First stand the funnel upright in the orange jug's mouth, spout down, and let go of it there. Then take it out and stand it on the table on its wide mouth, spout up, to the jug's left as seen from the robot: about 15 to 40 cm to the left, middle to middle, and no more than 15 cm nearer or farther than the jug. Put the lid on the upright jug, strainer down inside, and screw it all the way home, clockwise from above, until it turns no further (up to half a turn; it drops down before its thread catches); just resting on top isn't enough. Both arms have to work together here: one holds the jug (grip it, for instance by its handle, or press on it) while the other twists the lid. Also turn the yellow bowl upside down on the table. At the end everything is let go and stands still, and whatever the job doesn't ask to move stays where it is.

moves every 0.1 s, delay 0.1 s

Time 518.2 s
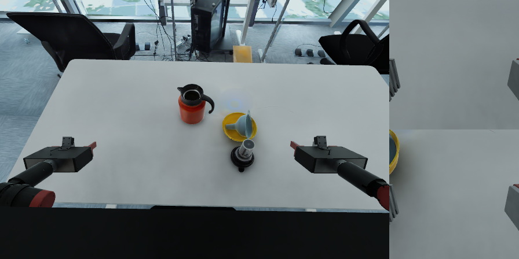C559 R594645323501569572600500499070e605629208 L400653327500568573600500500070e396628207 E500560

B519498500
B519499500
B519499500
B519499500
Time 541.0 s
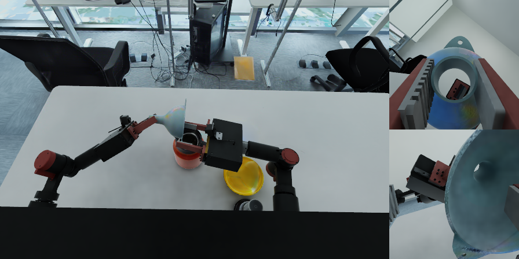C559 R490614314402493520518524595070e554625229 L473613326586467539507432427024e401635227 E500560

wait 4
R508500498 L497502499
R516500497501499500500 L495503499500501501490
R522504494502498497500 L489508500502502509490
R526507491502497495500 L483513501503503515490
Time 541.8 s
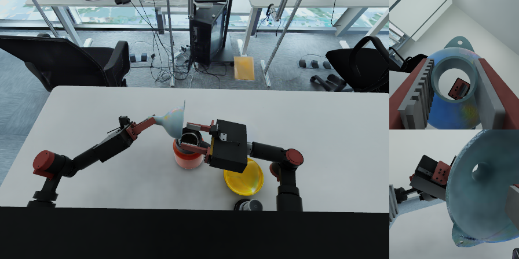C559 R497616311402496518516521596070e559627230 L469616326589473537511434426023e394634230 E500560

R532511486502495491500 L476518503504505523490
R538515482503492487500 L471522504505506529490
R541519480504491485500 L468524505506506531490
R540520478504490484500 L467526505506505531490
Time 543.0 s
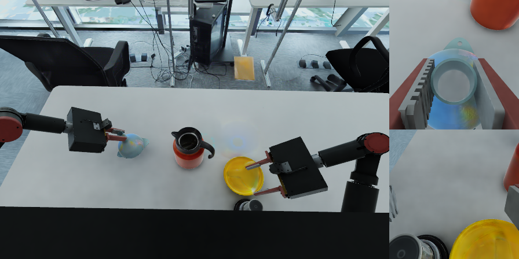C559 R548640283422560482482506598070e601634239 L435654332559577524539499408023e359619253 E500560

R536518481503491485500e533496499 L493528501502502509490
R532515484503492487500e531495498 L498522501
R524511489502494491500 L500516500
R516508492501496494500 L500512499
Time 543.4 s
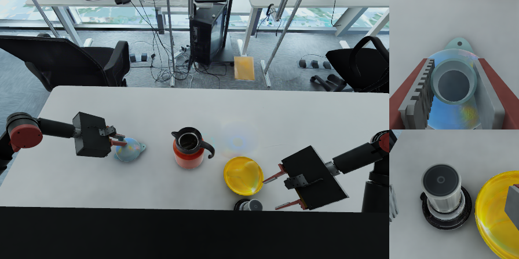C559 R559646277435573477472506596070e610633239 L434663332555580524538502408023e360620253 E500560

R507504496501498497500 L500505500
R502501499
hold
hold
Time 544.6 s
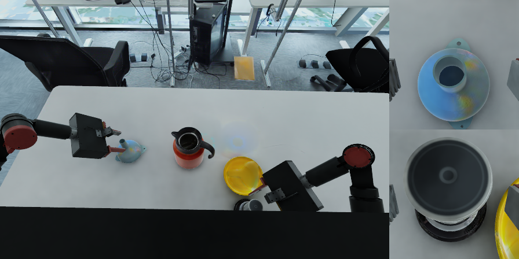C559 R549662272443578477466504594070e608634230 L430658330556579524538502407070e358618251 E500560

R495506498 L492488496
L498497499
hold
hold
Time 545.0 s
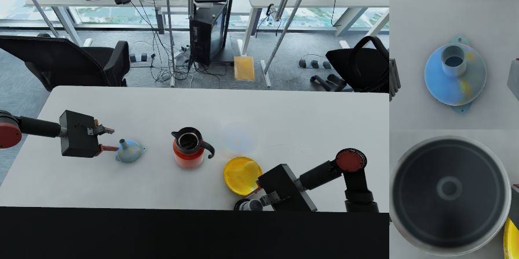C559 R548664271443578476466504594070e608634228 L428655329555579525538502408070e355616251 E500560

R500500500500500500460 L502498499
R500500500500500500460 L505495499500500498500
R500500500500500500460 L509492499499500496500
R500499500500500500460 L512491498499500496500
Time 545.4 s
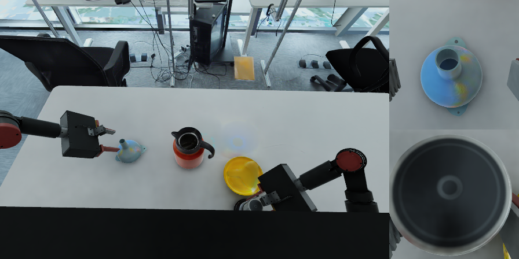C559 R548664271443578476466504594047e608634228 L431653328558578523538499408070e356616251 E500560

R500499500500500500460 L514487497499500495500
R500500500500500500460 L517485497499500493500
R500489494500500500460 L521483497499500492500
R500478488 L522482496499500492500
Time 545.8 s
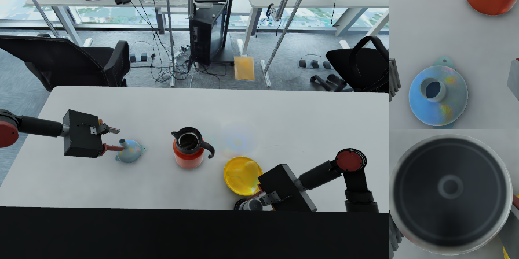C559 R548661269443579476466504594047e607634228 L438647326566572522538494408070e358618252 E500560

R498475487498502502490 L522481496499500492500
R496474488495504503490 L523480496498501491500
R491475491487509509490 L524480496498501491500
R486476494481513514490 L524480496499500491500
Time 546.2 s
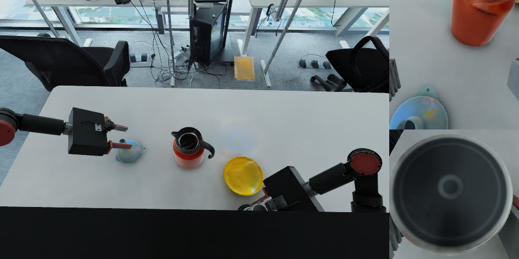C559 R546652265436572473473511596047e603635226 L447640325574565520536487408070e361620253 E500560

R483479496478515516490 L523480495499500491500
R483483498477515517490 L522481494498500491500
R483485499476515517490 L523481494499500491500
R483485500476516517490 L523481494499500491500
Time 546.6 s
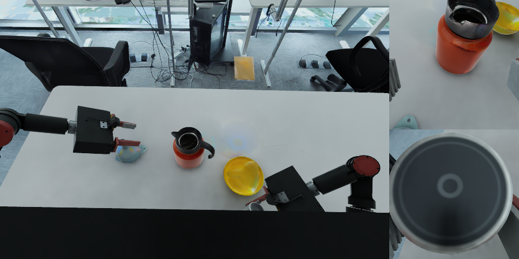C559 R539644264415543471488539591047e595634221 L457631323582554519534481408070e365623253 E500560

R483484501476516517490 L523481493499500490500
R483485501476515516490 L523482493499500490500
R484486507476516517490 L523482493498500491500
R484487513476516517490 L522481492498500491500
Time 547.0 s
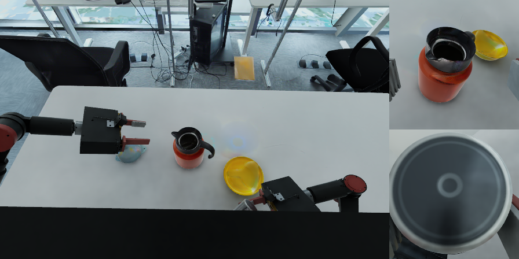C559 R531637267401506487495571570047e582632213 L468622319589541518531473409070e372627251 E500560

R485487523476516517490 L523481492499501490500
R486489531477516517490 L523482492499501490500
R486491540477516517490 L522482491499500490500
R486492546476515516490 L522482491499500490500
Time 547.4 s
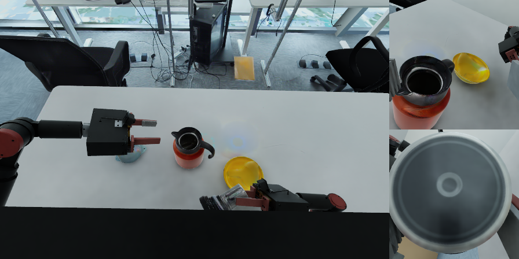C559 R526634279402483510489588547047e571629211 L476615316594529517526468409070e378630249 E500560

R487492549476516517490e472491505 L520483492499500491500
R487492548477516517490 L518485494499500492500
R488493545478515515490 L515488495499500493500
R489494542480513514490 L512490495499500494500
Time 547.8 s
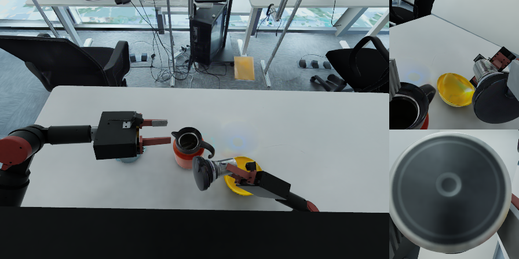C559 R521631300414469541475595518047e559624212 L484609313597518516522463410070e385632246 E500560

R493495530486510511490 L508492496499500496500
R495496520490507507490 L506494498
R497498510495503504490 L503497499
R499499502
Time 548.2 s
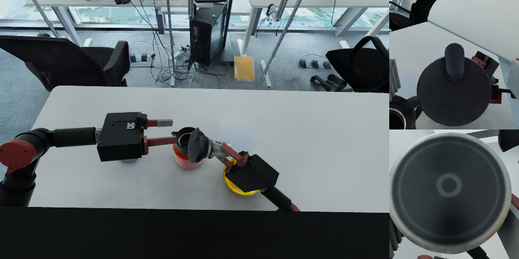C559 R518630310423467555464593507047e551620213 L487607312598514516521462410070e388633245 E500560

hold
hold
hold
L510501502500499499474
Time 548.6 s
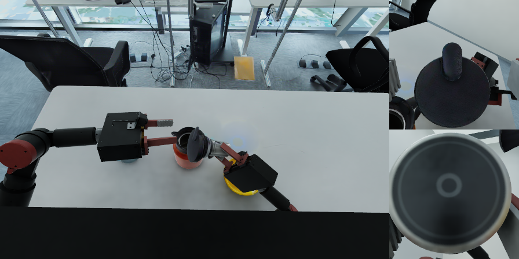C559 R518630310424466555464593507047e550620213 L487607312598514516521462410070e390634245 E500560

L521503504500499499474
L532505506500499499484
L539506509500499500495
L531503506
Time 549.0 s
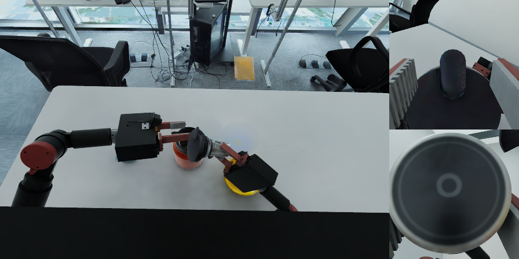C559 R518630310424466555464593507047e550620213 L500610314597514518522462410046e397635246 E500560

L519501504
L509500502
hold
hold
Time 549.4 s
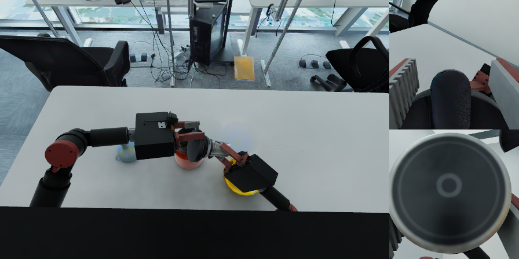C559 R518630310424466555464593507047e550620213 L505610314598513518521462410045e403635247 E500560

hold
L500500501500500500460
L500500502500500499460
L500499501500500499465
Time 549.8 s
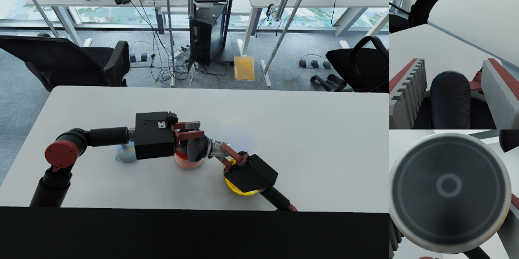C559 R518630310424466555464593507047e550620213 L505610315598513518521462410023e403635247 E500560

L500499500500500500477
L500500500500500500479
L500500501500500500479
L500500500500500501479
hold
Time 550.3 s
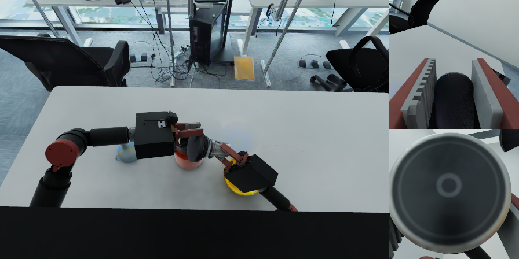C559 R518630310424466555464593507047e550620213 L505610315598513518521461410022e403635247 E500560

hold
hold
R500499500500500500524
R500499500500500500524
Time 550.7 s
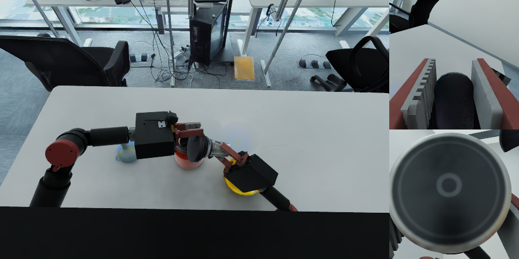C559 R518630310424466555464593507056e550620213 L505610315597513518522462410022e403635247 E500560

R500500500500500500520
R500500500500500500508
hold
hold
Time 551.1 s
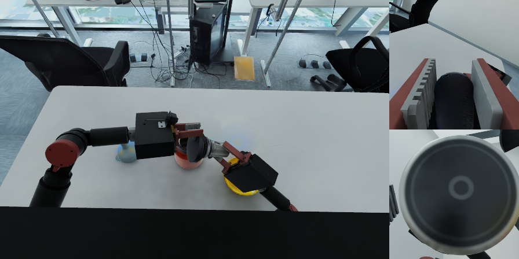C559 R518630310424466555464593507070e551620213 L505610315597514518522462410022e403635247 E500560

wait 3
R508503495
R515506490
R517505490502501498500 L495498499
R516504491504501496500 L489496497500501500490
R513499494511501491500 L491495504499500504490
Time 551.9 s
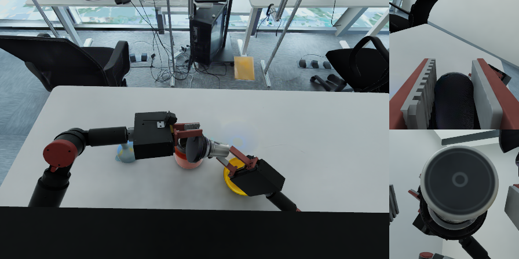C559 R525632306423466554466594510070e554622212 L503609314598514517521462410022e403635250 E500560

R510493497518501486500 L496493510498498508490
R506490501520501484500 L501489520496496514490
R504489504521502484500 L504487527494494519490
R503489505522501484500 L505485531494493522490
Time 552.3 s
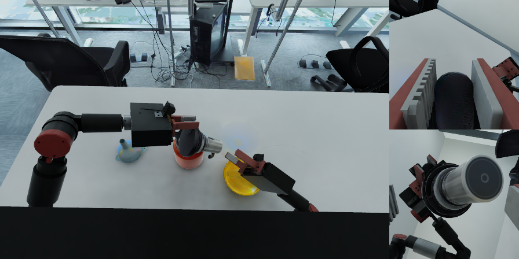C558 R532624310417470548489592538070e562621217 L506602326592535521534460415022e411625270 E500560

R503489505522501483500 L507485533493493524490
R504490506521501483500 L506488530494493525490
R504491507521501483500 L504493525494493525490
R505493508522501483500 L502499519493493524490
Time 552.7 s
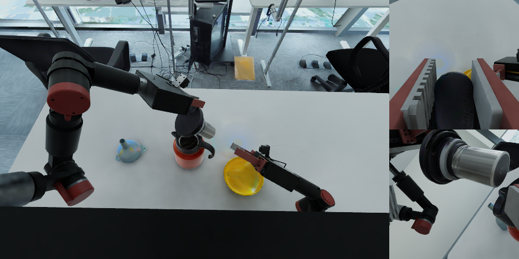C558 R533619313410480540515571569070e568624222 L508599339566571524560469426022e426605297 E500560

R505494508522501484500 L501503515493493524490
R506495509522502483500 L500509510493493524490
R507496510521502483500 L499513506492493524490
R507496510521501484500 L498515504492493523490
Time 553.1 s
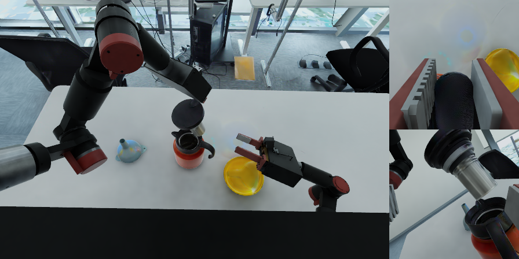C558 R536618316408490538530543585070e572626225 L508604343537590520574484435022e437588306 E500560

R507496509521501484500 L498514503493493522490
R505497507515501488500 L499511502494495517490
R503498505510500492500 L499506502496497511490e512475503
R502499502505500496500 L499502501498499505490e504486503
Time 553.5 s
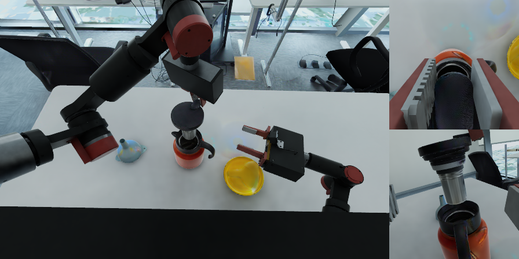C558 R538616319407499537537515592070e577628229 L508609344511598514581499442022e447576308 E500560

hold
hold
hold
hold
R496510501501500497474 L501506500
